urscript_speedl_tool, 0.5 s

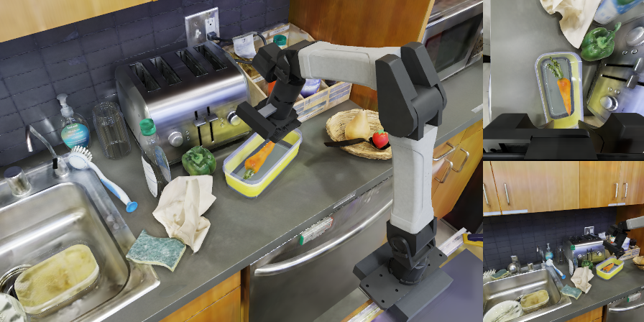R 85 672 783, -27 96 10, -71 -27 65, 50. Camera 799, 0 71 71, 100 0 0

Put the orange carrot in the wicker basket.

speedl(in_tool([0.011, 0.004, 0.003, 0.00, 0.00, -0.05]), a=5)
rq_move(79)
